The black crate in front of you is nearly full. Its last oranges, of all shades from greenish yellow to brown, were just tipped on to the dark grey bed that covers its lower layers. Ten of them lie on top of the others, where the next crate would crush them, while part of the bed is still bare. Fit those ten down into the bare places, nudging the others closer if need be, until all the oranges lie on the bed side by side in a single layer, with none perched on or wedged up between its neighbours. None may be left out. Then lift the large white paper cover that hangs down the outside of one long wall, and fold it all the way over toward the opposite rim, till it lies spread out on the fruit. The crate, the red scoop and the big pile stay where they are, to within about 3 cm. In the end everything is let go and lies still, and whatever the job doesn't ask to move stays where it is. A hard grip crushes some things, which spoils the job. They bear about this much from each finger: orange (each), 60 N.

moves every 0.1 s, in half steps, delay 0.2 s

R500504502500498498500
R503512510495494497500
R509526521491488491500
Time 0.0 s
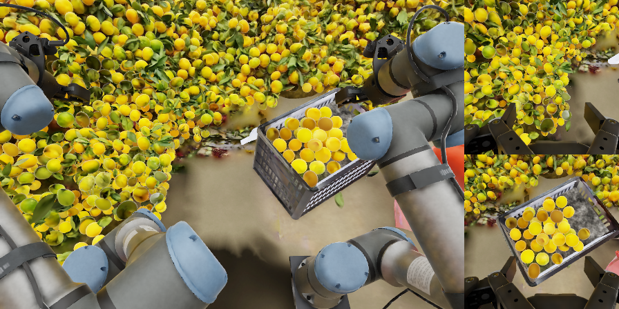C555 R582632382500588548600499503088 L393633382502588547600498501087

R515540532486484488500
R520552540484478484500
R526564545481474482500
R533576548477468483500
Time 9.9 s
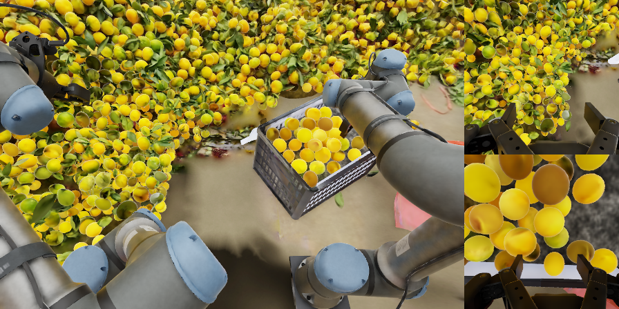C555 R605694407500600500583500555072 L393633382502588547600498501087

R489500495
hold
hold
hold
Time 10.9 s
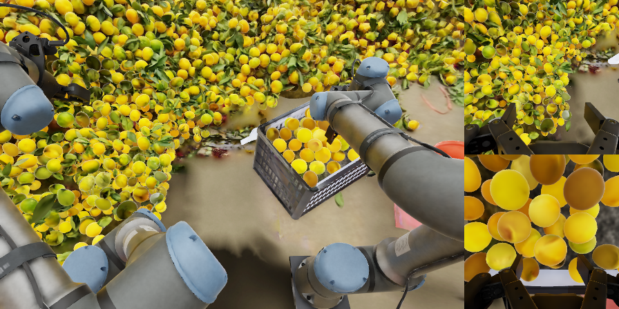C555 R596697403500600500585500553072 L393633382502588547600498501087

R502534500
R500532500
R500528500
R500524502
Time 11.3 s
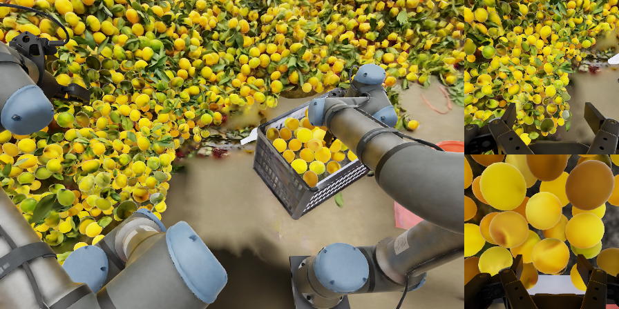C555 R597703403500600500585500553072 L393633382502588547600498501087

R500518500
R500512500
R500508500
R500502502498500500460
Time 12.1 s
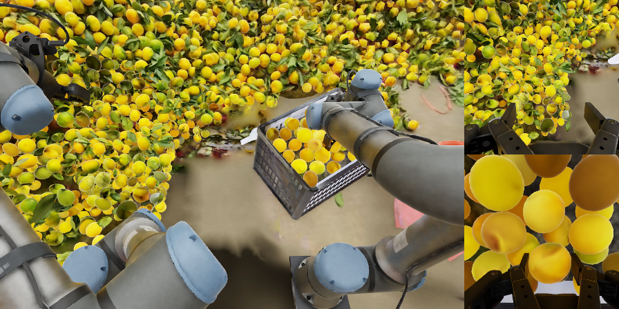C555 R597707403500600499585500553055 L393633382502588547600498501087

R500438502500500500476
R500444502500500500476
R500476502
hold
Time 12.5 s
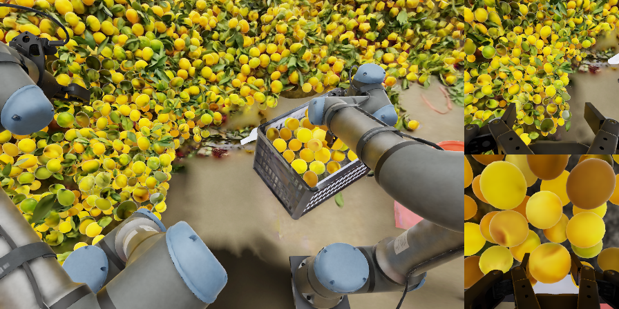C555 R597701403500600499585501553054 L393633382502588547600498501087

hold
R529478520
R556456541
R578440554
R578442552
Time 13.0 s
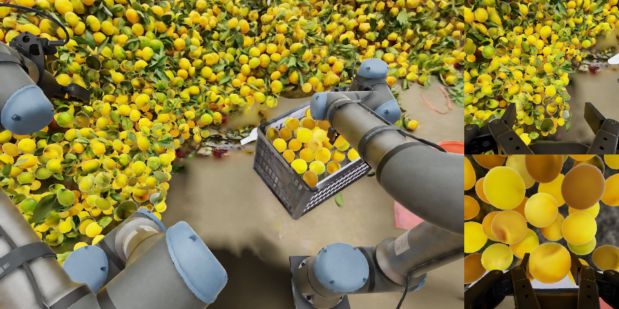C555 R598699404500600499585501553053 L393633382502588547600498501087

R578442552
R578442552
R558466540
R540492527
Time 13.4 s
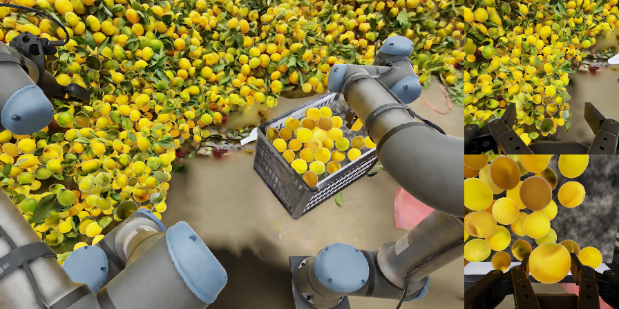C555 R614686415500600499585501553053 L393633382502588547600498501087

R527510517
R522514515
R518522514
R516528512
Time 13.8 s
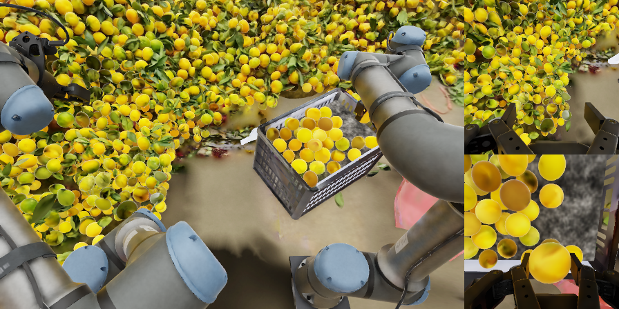C555 R621684420500600499585501553053 L393633382502588547600498501087

R517530510
R517530508
R515532508
R511524507
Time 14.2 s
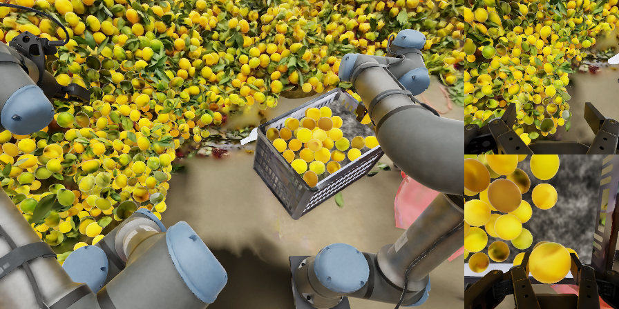C555 R624688422500600499585501553053 L393633382502588547600498501087

R511524507
R513524508
R517530510
R517530510
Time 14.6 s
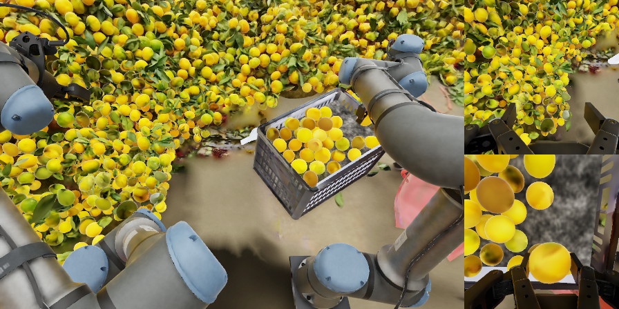C555 R626692423500600499585501553053 L393633382502588547600498501087

R516530510
R516530510
R511522509
R513524506
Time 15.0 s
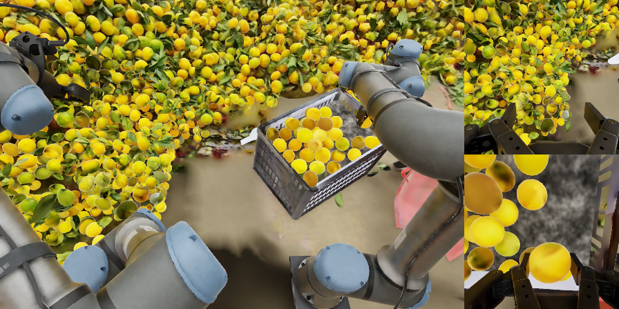C555 R629698425500600499585501553053 L393633382502588547600498501087

R513524508
R517530510
R517528510
R518528512
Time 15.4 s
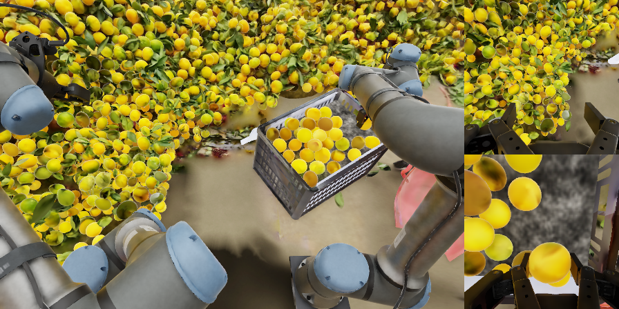C555 R631702426500600499585501553053 L393633382502588547600498501087

R516528512
R511522509
R506524503
R504528501
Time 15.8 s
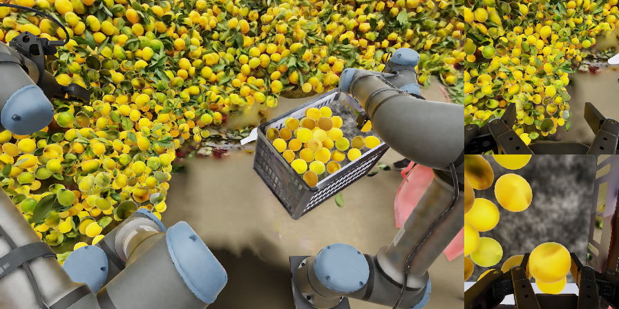C555 R633707428500600499585501553053 L393633382502588547600498501087

R502536500
R502536500
R502536498
R502524498
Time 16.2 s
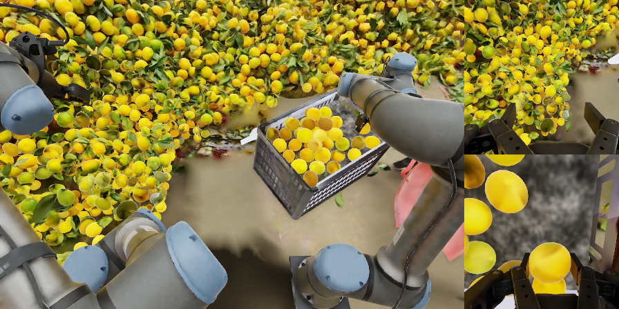C555 R634711429500600499585501553053 L393633382502588547600498501087

R502514498
R502508500
R502506500500500500514
R502502498500500500507
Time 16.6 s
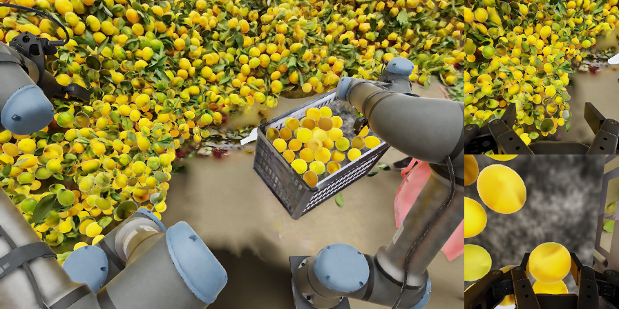C555 R634716429500600499585501553053 L393633382502588547600498501087

R502466498500500500507
R500432498
R478396501500500500511
R456388502500500500513
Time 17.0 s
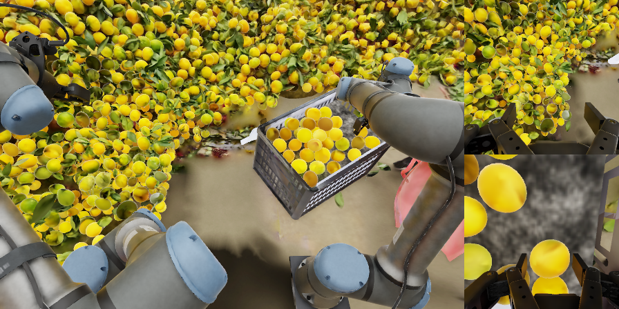C555 R634713428500600499585501553061 L393633382502588547600498501087

R462422503500500500512
R484466502
hold
hold
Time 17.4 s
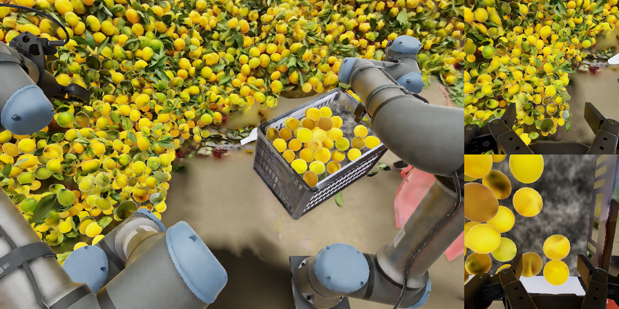C555 R628697429500600499585501553073 L393633382502588547600498501087

hold
R456496506
R361490513
R275486511502500500500
R292486501
R390492495
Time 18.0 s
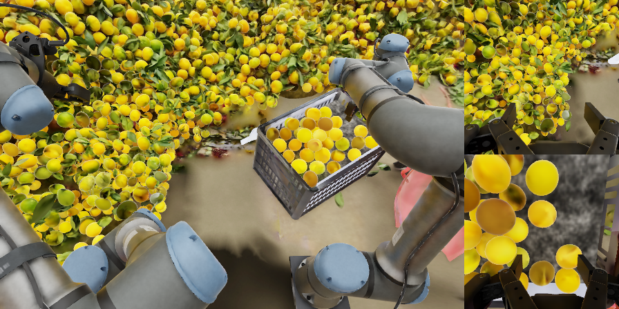C555 R614696430500600499585501553073 L393633382502588547600498501087

R471496496
hold
hold
hold
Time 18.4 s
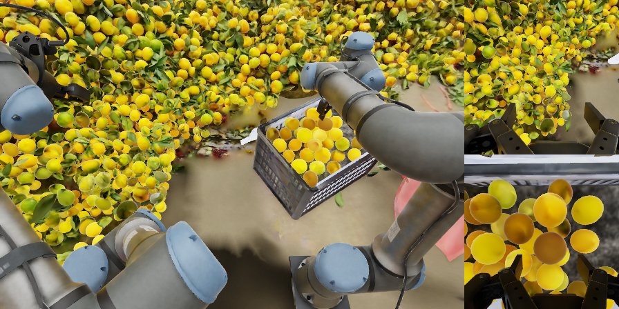C555 R594695430500600500585500553073 L393633382502588547600498501087

hold
R502512500
R504524499
R506534501
R506536499
R504536499
R500536500
R500534500
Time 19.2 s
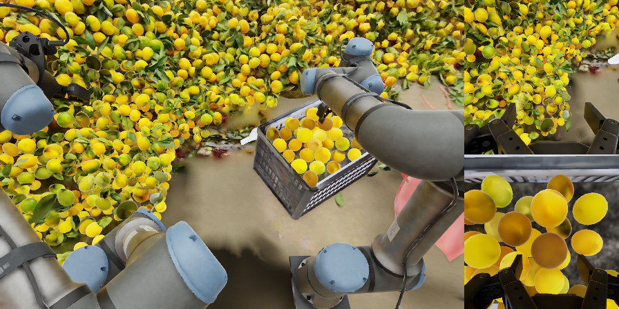C555 R595700430500600500585500553073 L393633382502588547600498501087

R500532500
R500530500
R500528502
R500520500
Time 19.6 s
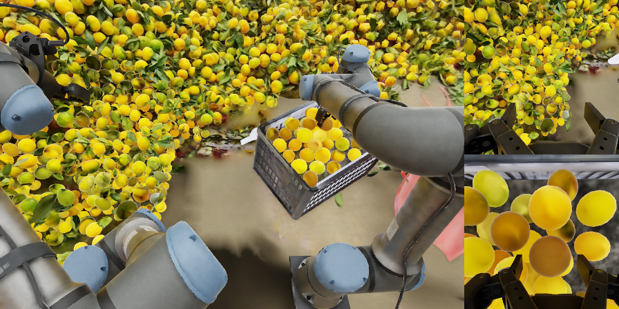C555 R595705430500600500585500553073 L393633382502588547600498501087

R500514500
R500508500
R500504500500502498460
R500500500500502498460
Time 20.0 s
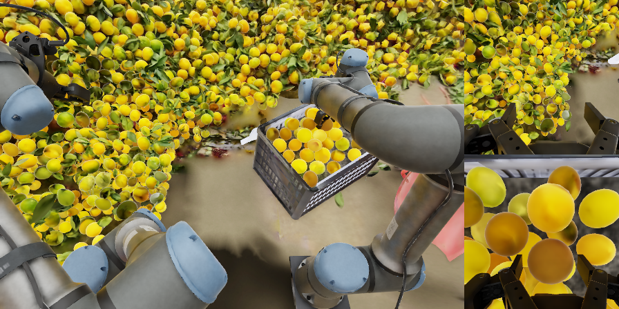C555 R595708430500600500585500553073 L393633382502588547600498501087

R498500500500500500460
R498496500500500500471
R498466502500500500472
R500438502500500500472
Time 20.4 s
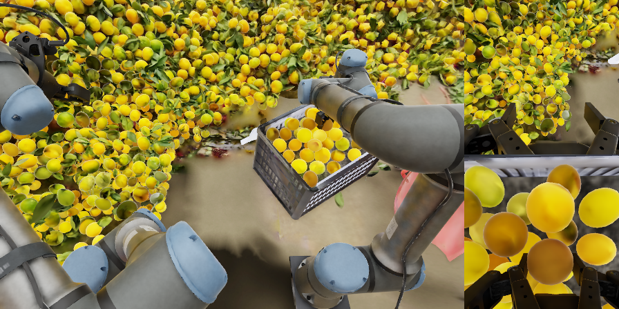C555 R595709429500600500585500553058 L393633382502588547600498501087

R501446504500500500472
R500476502
hold
hold
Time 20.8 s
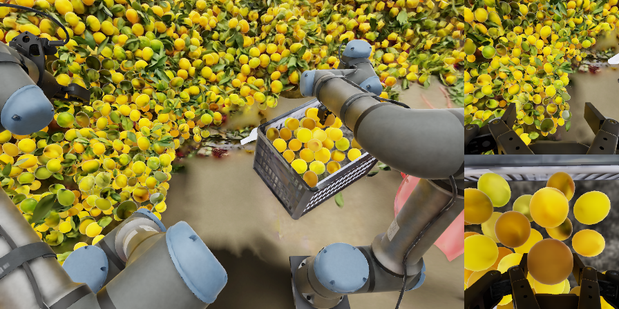C555 R595701429500600500585500553057 L393633382502588547600498501087

hold
R534476513
R568452527
R596436535
R593438533
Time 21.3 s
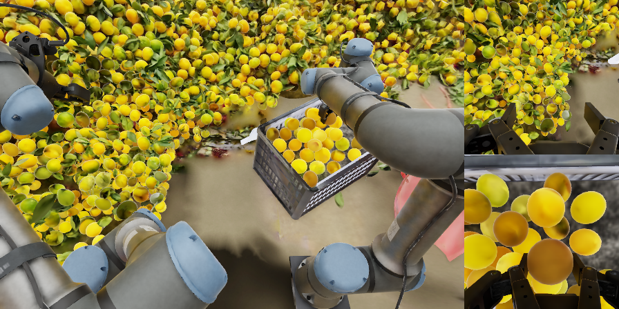C555 R598698431500600500585500552057 L393633382502588547600498501087

R570466525
R547490518
R530510510
R526514511
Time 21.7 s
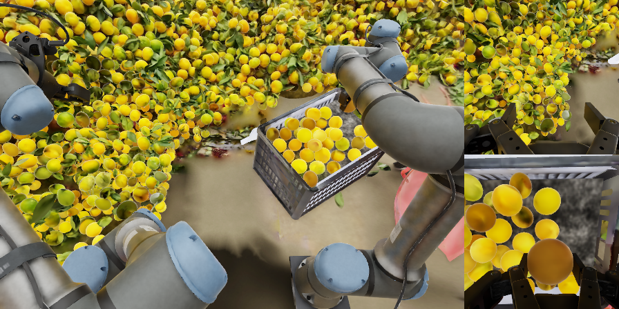C555 R613689437500600500585500552057 L393633382502588547600498501087

R519524507
R517528508
R517530506
R519532503
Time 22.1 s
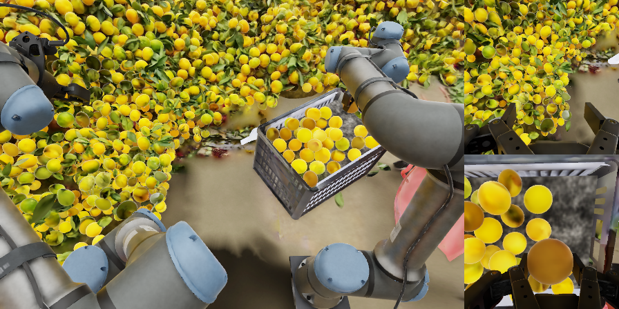C555 R617691438500600500585500552057 L393633382502588547600498501087

R517532504
R517530504
R510522503
R512522502
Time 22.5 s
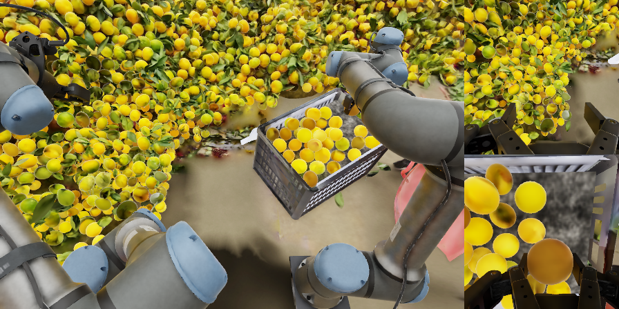C555 R620696439500600500585500552057 L393633382502588547600498501087

R515524504
R519530505
R517530506
R517530506
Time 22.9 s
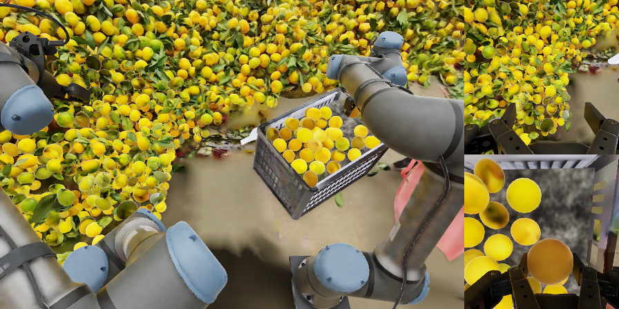C555 R623701440500600500585500552057 L393633382502588547600498501087

R517530506
R517530506
R512522502
R506524501
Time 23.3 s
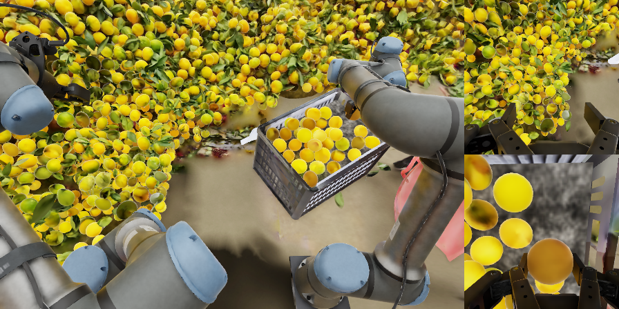C555 R625705441500600500585500552057 L393633382502588547600498501087

R502526500
R500536498
R500536498
R500536498
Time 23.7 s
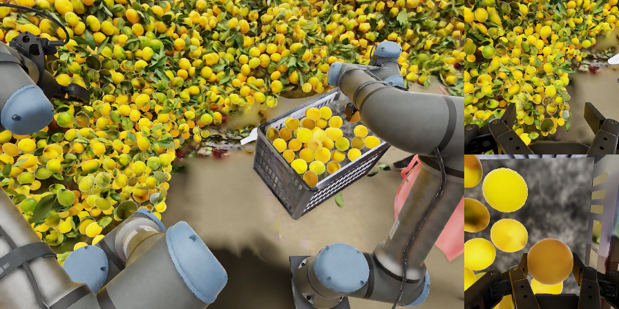C555 R627710442500600500585500552057 L393633382502588547600498501087

R502526500
R502518500
R500506500500500500514
R500500498500500500507
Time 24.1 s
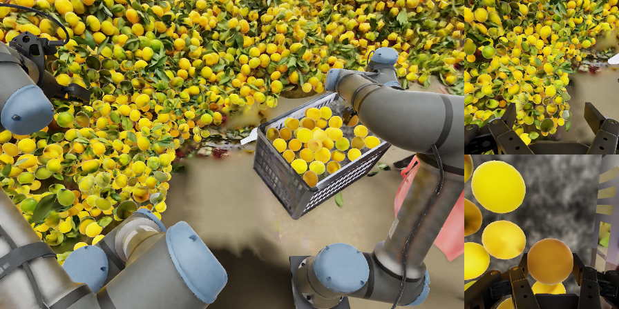C555 R627715442500600500585500552057 L393633382502588547600498501087

R500466498500500500507
R500430498
R478396501500516500505
R456388502500532500507
